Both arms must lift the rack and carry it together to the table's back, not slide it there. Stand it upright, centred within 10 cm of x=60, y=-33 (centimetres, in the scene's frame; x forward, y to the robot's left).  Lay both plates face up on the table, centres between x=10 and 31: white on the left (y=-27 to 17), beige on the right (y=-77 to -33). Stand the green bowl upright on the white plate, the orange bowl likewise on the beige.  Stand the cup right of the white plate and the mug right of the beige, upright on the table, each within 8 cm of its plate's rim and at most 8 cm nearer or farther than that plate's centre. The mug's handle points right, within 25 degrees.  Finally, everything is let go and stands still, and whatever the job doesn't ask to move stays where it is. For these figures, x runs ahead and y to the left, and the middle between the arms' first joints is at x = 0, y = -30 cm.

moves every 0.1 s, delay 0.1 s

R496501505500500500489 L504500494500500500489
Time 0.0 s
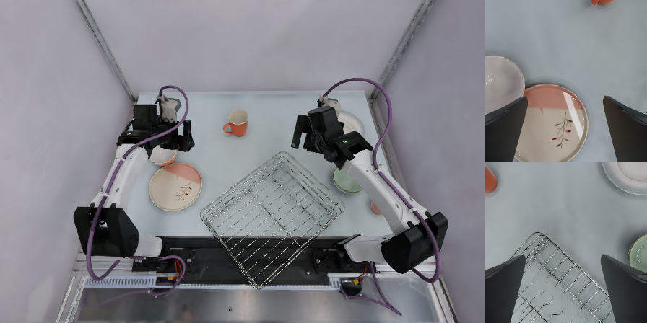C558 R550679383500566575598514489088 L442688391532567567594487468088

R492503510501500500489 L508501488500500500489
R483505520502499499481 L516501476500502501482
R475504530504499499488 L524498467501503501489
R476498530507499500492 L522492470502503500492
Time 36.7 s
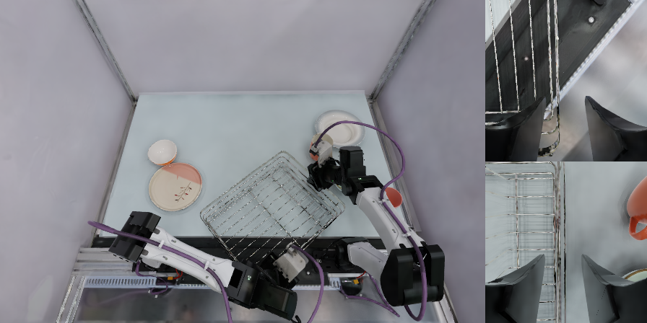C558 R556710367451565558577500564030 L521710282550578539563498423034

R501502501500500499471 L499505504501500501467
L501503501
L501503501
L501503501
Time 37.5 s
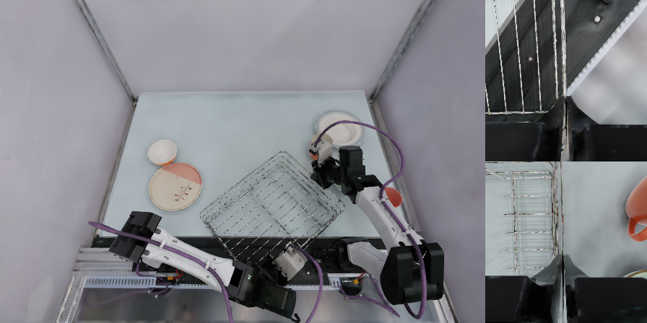C558 R556710367452565558577499564004 L520711283549578540564499423004

R501502499
R501502499
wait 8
R500497499 L501497499
R500492500 L501492499
R500484500 L501484499
R500477499 L501477499
R500469502 L500469502
R498460506502500501497 L499462505
R495459516504501503498 L494463516501501499497
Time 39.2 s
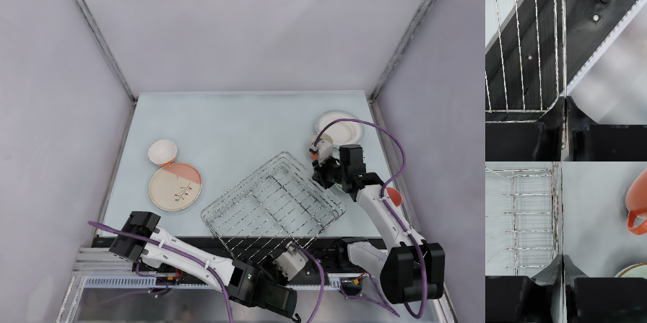C558 R558709366455570556577499564004 L521708282549578538564498423004

R492460524505502504498 L487465526502503500497
R491464532505505505497 L480468537502505500497
R490465536505506505497 L474470543503507500497
R490465535507507505497 L474473543504507499497
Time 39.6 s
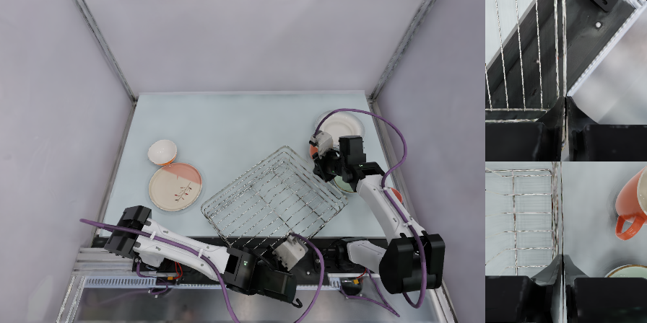C558 R558705371457571556579499562004 L519704288550579535562496422004

R490465537508507505497 L475476544505507499497
R490465538509506505497 L476478546506507499497
R490465541509506505497 L476478549506507499497
R491466534509505505497 L482480538506506498497
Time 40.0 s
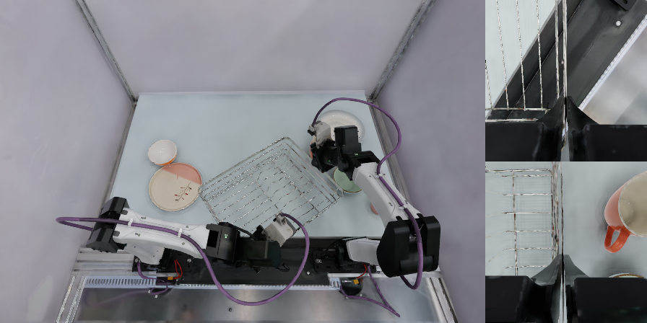C558 R557704379461572558583500555004 L512701299551580530556495417004

R490466533509504504497 L482480538506506498497
R490466534509505504497 L482481539506506497497
R489466539509505504497 L480480545506507497497
R489467533510504504497 L484481537507505497497
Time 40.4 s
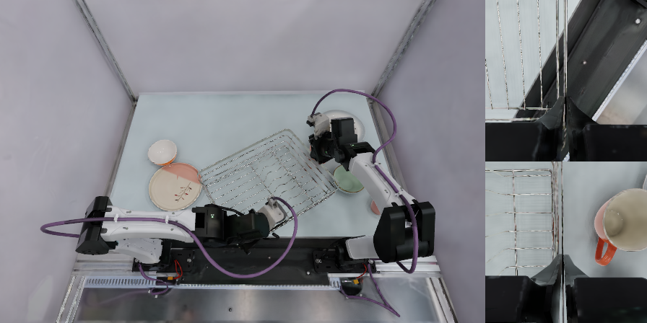C558 R556702387465572560587500550004 L506700310553581527551495414004

R489467533510504504497 L484481537507505497497
R489467533510504504497 L484482538507506497497
R488467539510505504497 L481481546506506496497
R488467534510503504497 L486481537507505496497
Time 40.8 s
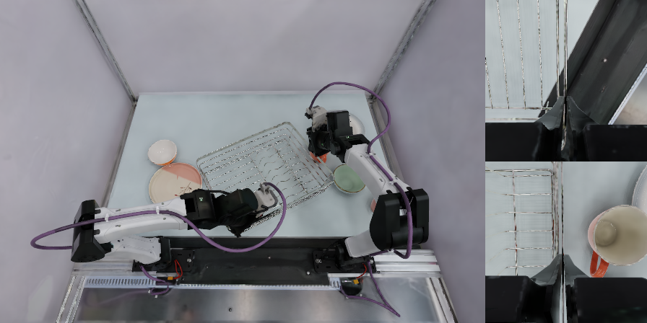C558 R556702394469572562590501545004 L501699320554581523546495411004

R489467533510503504497 L486481537507505496497
R488466534510504503498 L486481538507505496497
R487466538510505503497 L482481545507506496497
R488467533510503503497 L487481536507505496497
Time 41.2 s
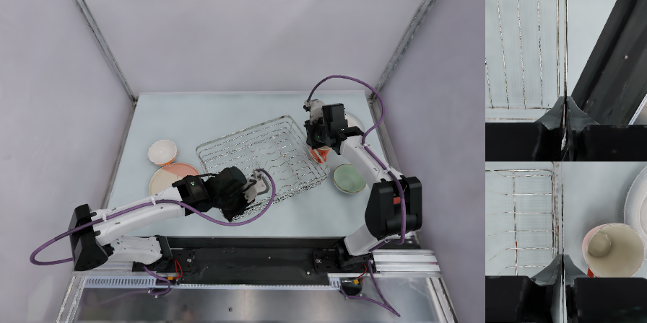C558 R554702401473572564592500539004 L495699331555581520540495409004

R489468532510503503497 L488481536506505496497
R491469533510504503497 L489481539506505496497
R491468539510505503497 L486481546506506497497
R492467534511504503498 L490479537507505497497
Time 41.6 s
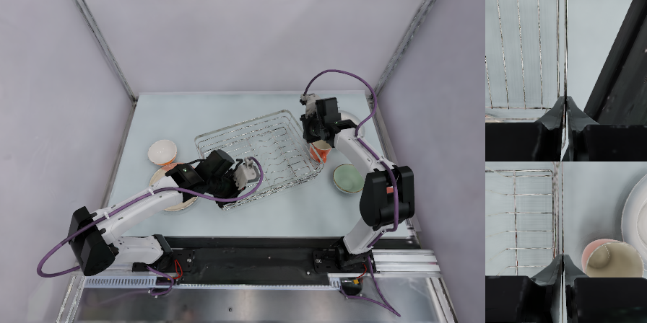C558 R552702407476572565594500535004 L489700341557580517535494407004

R491465533511504503497 L490477538507505497497
R491465533511504503497 L489477540507506497497
R490465539511505503497 L486477547507506497497
R491466534511504503497 L490478538507505497497
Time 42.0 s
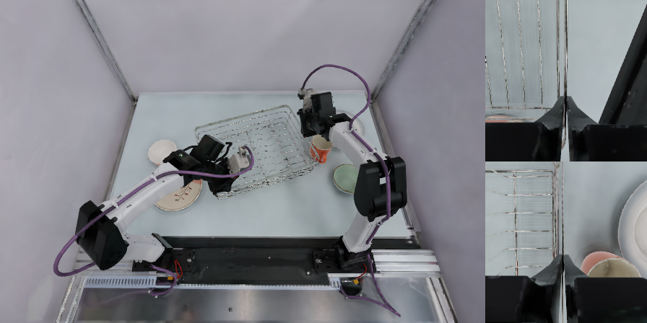C558 R551702414480572566596500529004 L485701351558580514530494405004

R491468532510504503497 L490479537507505497497
R491467532510505503497 L488478539507506497497
R490466538510505503497 L486478548507507497497
R491467533511504503497 L490478539507506497497
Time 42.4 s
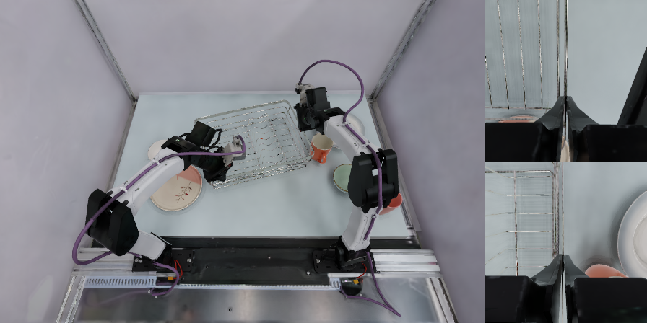C558 R549703421483572568597499525004 L480701362559580510525494403004

R492468531510504503497 L490479538507506497497
R491469530509505503497 L489479538506506497497
R489468536510505503497 L486479546506506497497
R491468531510504503497 L490479538507505497497
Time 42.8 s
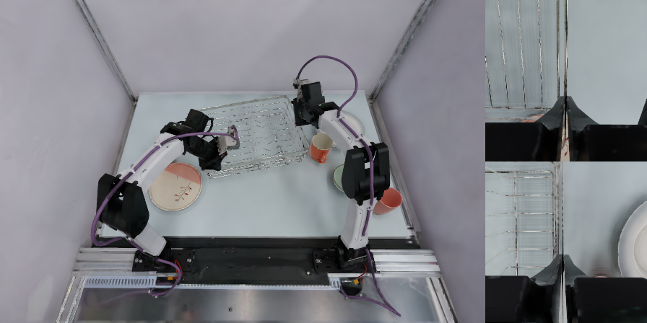C558 R547704430487571569598499519004 L474702375560580507519494402004

R492470528509504503497 L490481536506506497497
R491471528509505502497 L489480537506506497497
R490470535509506502497 L486481546506507497497
R491470529510505502497 L490481537507505497497
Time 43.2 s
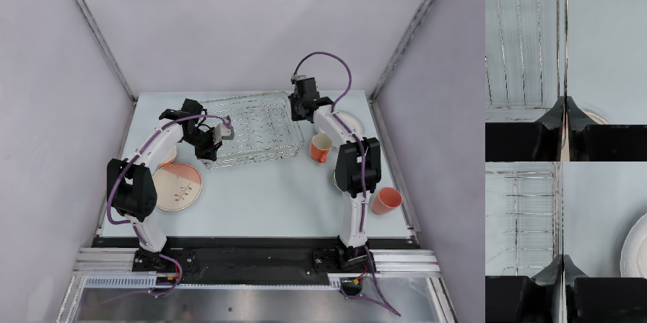C558 R546705435490571570599499514004 L471704383560580504515494401004

R491473527509504502497 L490482534506506497497
R491474525508505502497 L490482534505506497497
R491471528509505502497 L490480537505506497497
R491473530509504502497 L491484538506505496497
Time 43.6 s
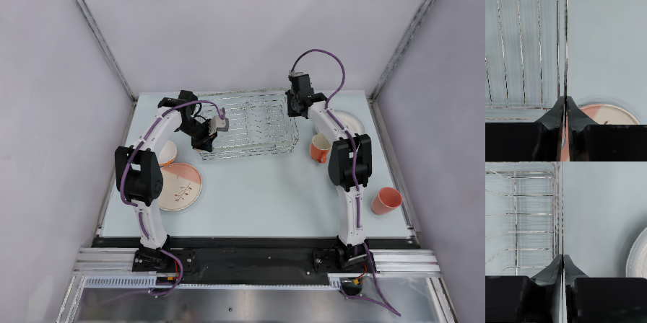C558 R544707441494571571600499509004 L466706394560580502510495401004

R491476525508503501497 L492485530505504496497
R492474520507502502497 L496482520504503497497
R494479515507501501497 L498487515504502496497
R496483511507501501497 L501490510503502496497
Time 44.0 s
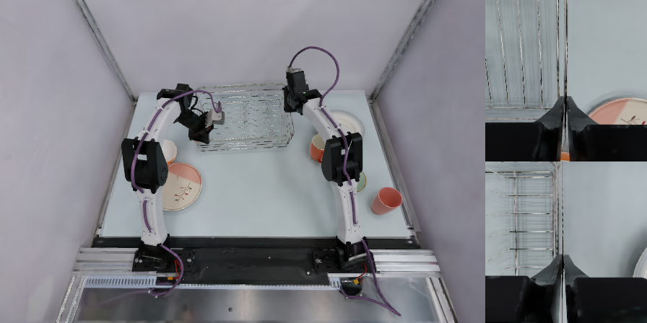C558 R542708448497569572600499505004 L463708403560580501506497400004

R496486510506501501497 L502493508503502496497
R497489510506500501497 L502496507502501496497
R497492509506500501497 L503497506502500496497
R498492507506500501497 L504497505502500496497
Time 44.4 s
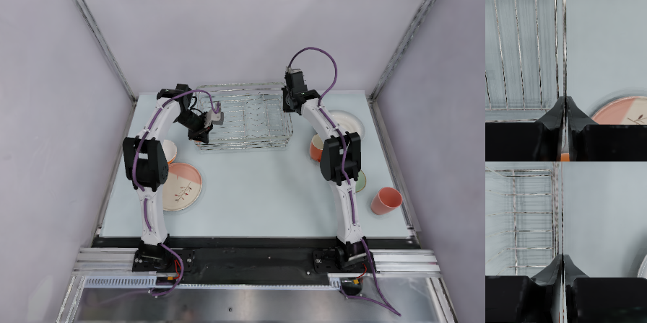C558 R542709449497569573600500504004 L462710405560580500504498400004

R498494506505500501498 L504498503501500496497
R499494505505500500497 L505498502501499496498
R499496503504499500497 L506498499500499496497
R499496502503499500497 L506498499500499496497
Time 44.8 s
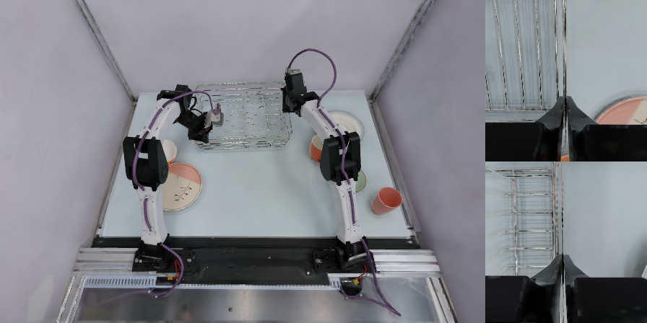C558 R541710450497566575600500504004 L461711406560580502504500400004

R500496501 L505498498499500497497
R500496500 L505498498499500497497
R500496500 L505498498
R500496500501500500540 L505498498499500497540
R500496500501500500540 L505498498499500497540
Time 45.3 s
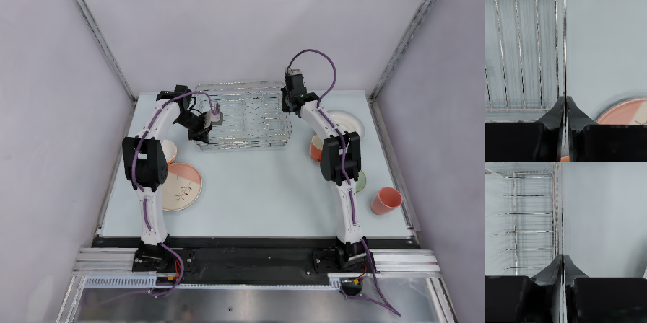C558 R541710451497566575600500504006 L461711406561579503504501400007

R500495500501500500536 L505498497498500498536
R499491502503500500506 L505495495497500498506
R499490503 L505495494497500498500
R499490503 L504495494497500498500
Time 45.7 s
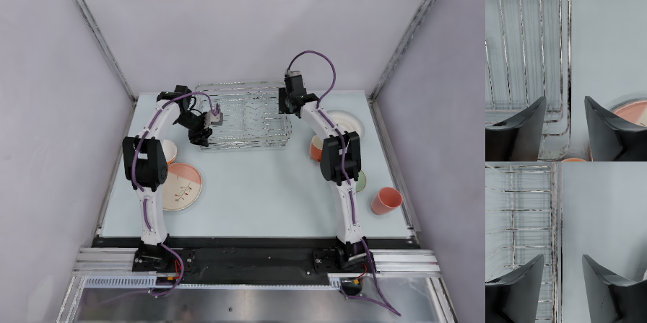C558 R542712450497567574600500504045 L462712407561579504504502400046

R499489503503500501500 L504496495498500498500
R499489503503500501500 L503496496
R499490503503500501500 L502496498
R499490503 L501497499
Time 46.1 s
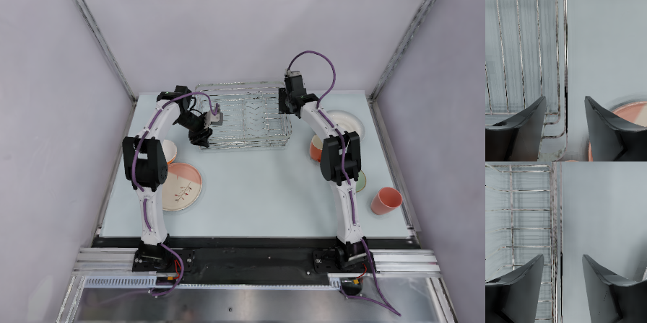C558 R542712450497567574600499504045 L462712406563578503504500400046

R499490502 L500497500
R499491502 L500497501
R499492501 L500498501
R500492501 L500498501
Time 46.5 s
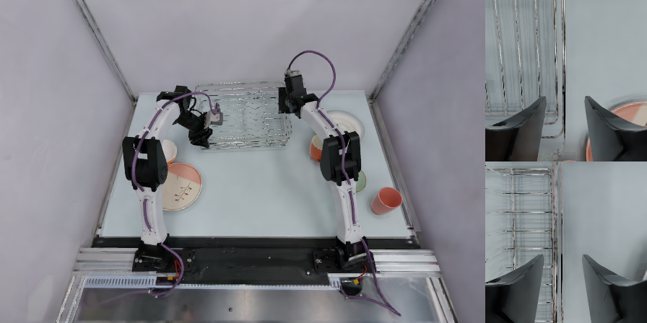C558 R541712450497566575600500504045 L462711406563578502504499400046

R500492501 L500498501
R499493500 L500498501
R499493500 L500498501
R500494500 L500498501
R500497500 L500498501
hold
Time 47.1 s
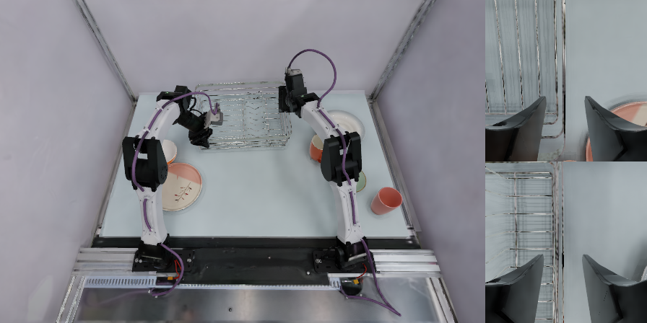C558 R541709450497565576600500505045 L462711406563578502504499400046

R500502501
R500503500 L499498501
R500503500 L499498501
R500503500
R500503500
R500503500
R500503500
R500502500
R500496500 L500492500
R500490500 L500485500
R500476500 L499472500
R500466499 L499463497
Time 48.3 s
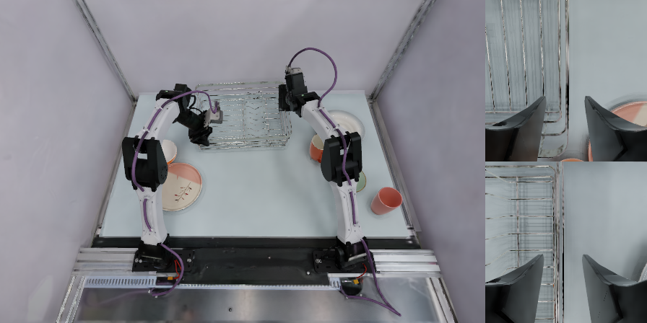C558 R541707451496564577600500505045 L463708407563577504504502400046

R501469496497501499500 L498465492497499501494
R502482493493501499500 L497474487495499502494
R507509483487503498495 L496494479493497504489
R511530476482505498495 L494503475494496505493
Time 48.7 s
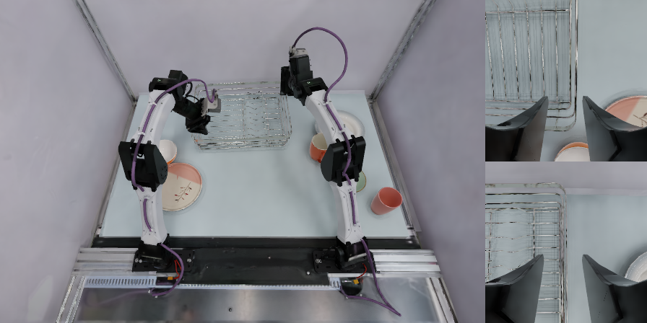C558 R541683453495555583600503504045 L463694408564577508505507400039

R518544463477509499493 L493507470498493507489
R523539456477512501500 L492504468504491509493
R528527450478515502495 L493502471509490510489
R531505448482516503500 L494502476513489510493
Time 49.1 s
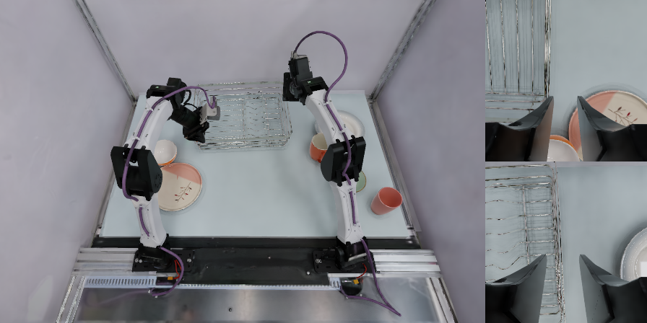C558 R543693445500568573600502498038 L461695397560580508511502401027

R528491455487515503500 L494506485511489509495
R531490455486516503500 L492514482511487511500
R534497454484517503500 L491518478512485512500
R530507461484514502500 L491519482510487511500
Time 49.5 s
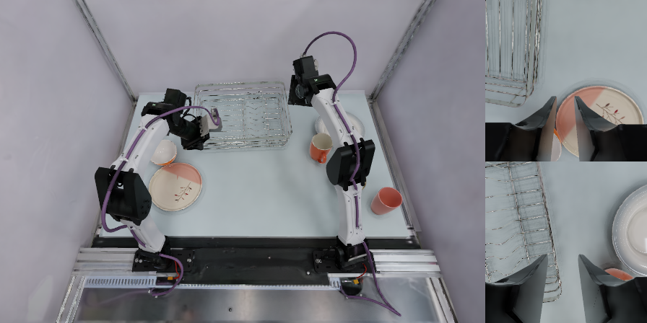C558 R549688433506575566599505485036 L460696385552583522520514403022

R529506462484514501500 L490515481512485512500
R527502461485513501500 L489514484515483512500
R524500465487512501500 L489521483512484512500
R525497464488512502500 L488521478512483512500
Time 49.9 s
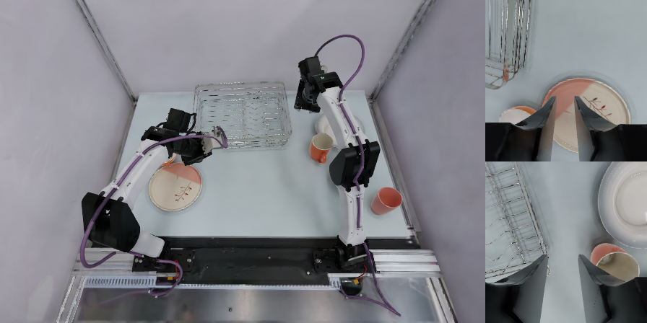C558 R554689426511582556597504476036 L459698376543584534526525407022

R526495465489513502500 L487518481515481512500
R524496468490512502500 L487520484512482511500
R522503470490511501500 L486521480513482512500
R520511471489511501500 L485521482515480512500
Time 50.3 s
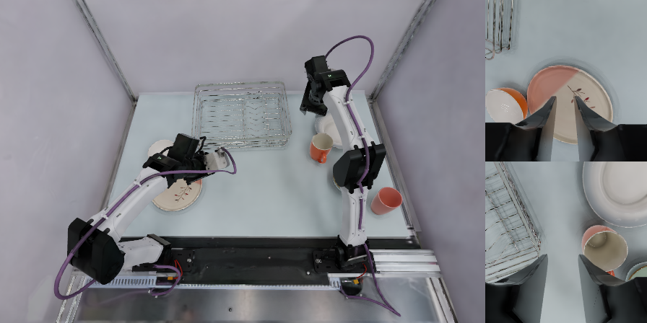C558 R558686420513585551594504468036 L458702366531583546533536413022

R517516474488509501500 L485523483513481512500
R515523478488510500500 L484523480514480512500
R513527482488510501500 L482522482515478512500
R512528484488509500500 L483522484514479511500
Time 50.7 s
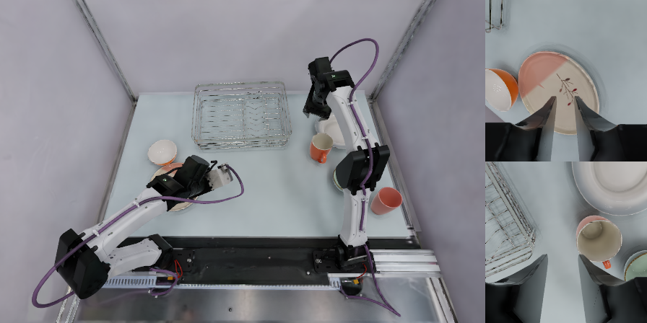C558 R560687416515587546592504462036 L457708356519580556537547420022

R511527486489508500500 L482522484515479511500
R511525488490508500500 L481519488515479510500
R511528488489508500500 L482519488515480510500
R511525489490507500500 L483513494513484508500
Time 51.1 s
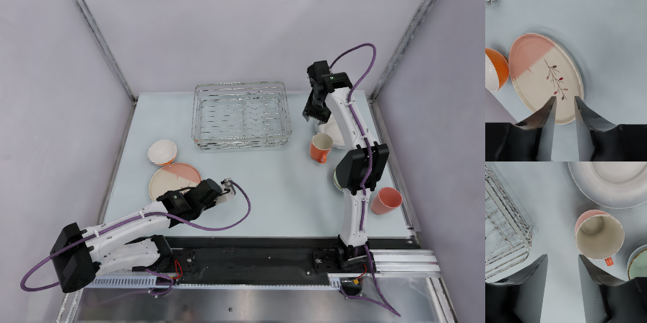C558 R561691414516589543590504457036 L456714348506576564541557429022

R511526490490506500500 L482513497511485508500
R510528490489506499500 L480513498510487508500
R510528491489505499500 L482515497509489509500
R509528492490505499500 L482515497508491510500
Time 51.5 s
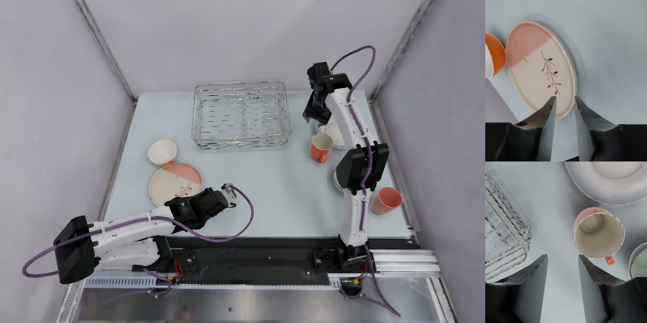C558 R561692414517590541589504454036 L455718345498572569547562437022

R509529492490505499500 L484512498508492509500
R510531492489505499500 L484511501508493509500
R510531492490504499500 L484511503507494508500
R510531493490504499500 L484512505507494508500
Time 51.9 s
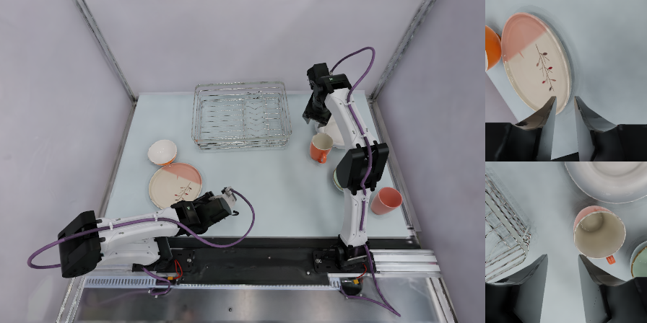C558 R561693414517590540588504453036 L454721344494571570548564440022

R509531493490504499500 L486509505507495507500
R509526494491504499500 L488506506507496506500
R509525494492504499500 L489504506507496506500
R509525494491503499500 L489503506507497506500
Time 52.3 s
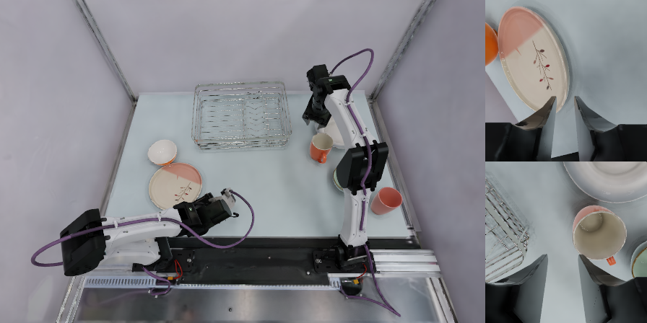C558 R561695413517590539588504453036 L453723344492571570548564440022

R509525493491503499500 L488502505507497507500
R509523493491503499500 L488502505506497507500
R508522493491503499500 L489501504506497506500
R505519493493502499500 L493499504505498504500
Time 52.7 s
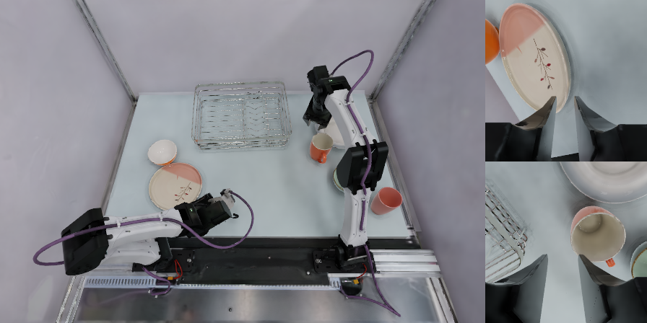C558 R563697413518591537587502451036 L451724344489569571547567442022

R502512493494501499500 L496497504504499502500
R500503494 L498497503
R499496498
R499495501
